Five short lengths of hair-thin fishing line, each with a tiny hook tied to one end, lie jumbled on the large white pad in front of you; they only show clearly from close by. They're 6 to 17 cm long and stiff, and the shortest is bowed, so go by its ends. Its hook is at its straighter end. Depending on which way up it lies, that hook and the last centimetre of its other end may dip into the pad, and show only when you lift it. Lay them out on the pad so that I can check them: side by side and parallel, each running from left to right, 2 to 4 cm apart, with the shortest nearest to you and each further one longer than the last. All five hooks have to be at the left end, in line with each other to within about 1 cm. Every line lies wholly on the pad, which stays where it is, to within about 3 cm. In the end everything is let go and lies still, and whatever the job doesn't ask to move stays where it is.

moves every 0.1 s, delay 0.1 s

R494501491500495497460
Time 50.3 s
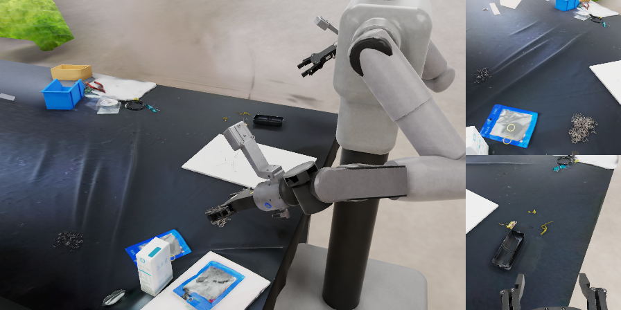C531 R562646650417556496494497600070e659625586 L494650450441559555567497574070e610621439

R488502483501491495460
R481502474502486493460e514479529
R479503469502484491473e515473539
R478506463503481488485
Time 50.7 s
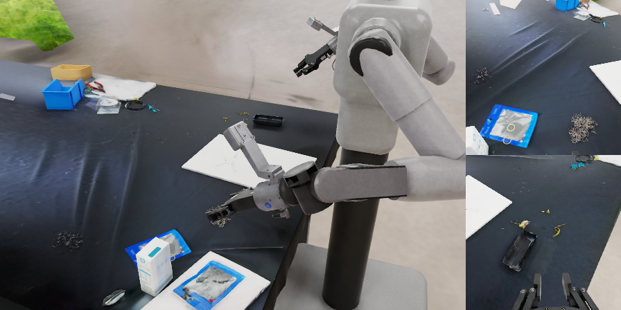C531 R557646642422561486480497598022e661620594 L494650450441559555567497574070e610621439

R474505460503480489495
R470504457505478489500e488470562
R469504456507477488500e478463571
R470507452509475486500
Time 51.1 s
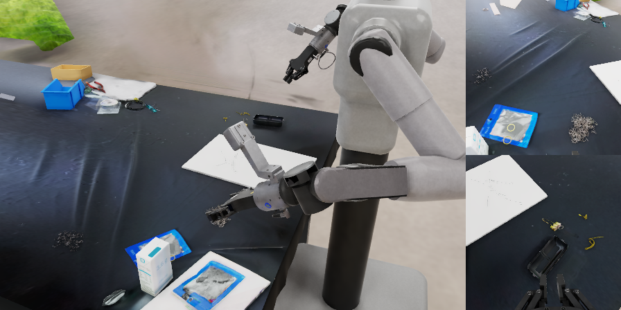C531 R546649627439574471454498589012e658610615 L494650450441559555567497574070e610621439

R467505452510474487500
R465503453511474489500
R466503457513475489500
R464503459517475489500e400513523
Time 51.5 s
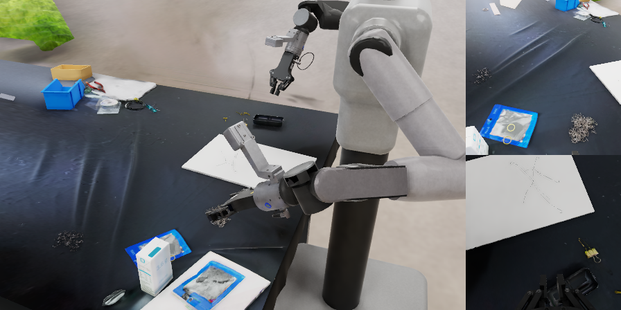C531 R534652607464586463427500569012e637597640 L494650450441559555567497574070e610621439

R455500449519472489500e379526509
R446498438522468489500e357507505
R439495432526464489500e340478498
R438494434531463490500e334453487
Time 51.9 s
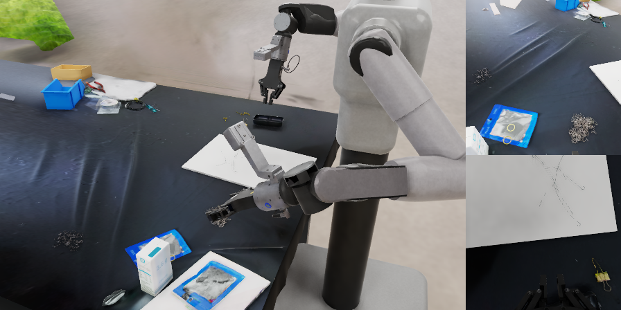C531 R527656594481592465415503553012e613601644 L494650450441559555567497574070e610621439

R439494440535464492500e336432472
R444495451538467494500e351421458
R449495463538471497500e373418444
R457494476534479499500e405427440
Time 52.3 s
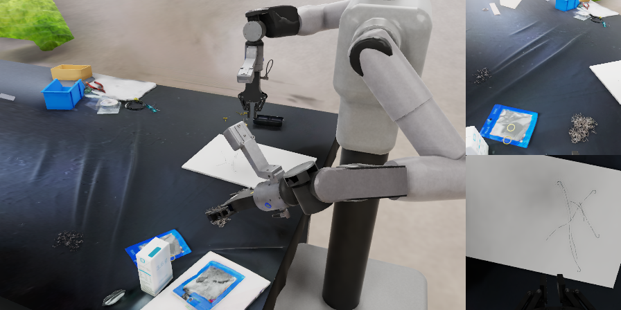C531 R513657573500599485403504522012e574592637 L494650450441559555567497574070e610621439

R469493483523488501500
R485497492510495501500
R495499497503498500500e493491490
hold
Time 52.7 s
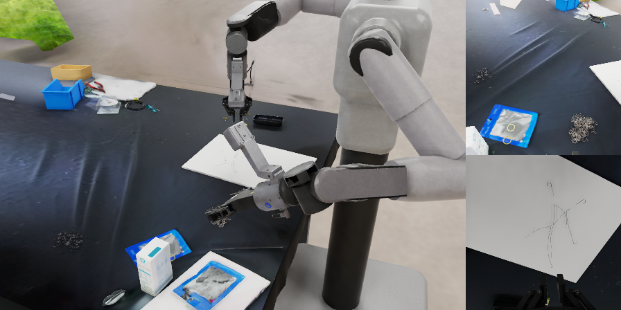C531 R503656566501599511400500507012e550574620 L494650450441559555567497574070e610621439

R498499501
hold
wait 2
R495505501499496500500
R491510502498492501500
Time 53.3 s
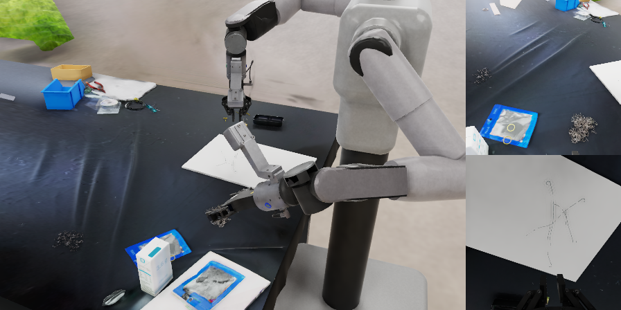C531 R502656567501599512400500505012e550574620 L494650450441559555567497574070e610621439

R487523503496490500500
R484534504495488499500e498508497
R484544506495487499500e496510493
R483548507496486499500
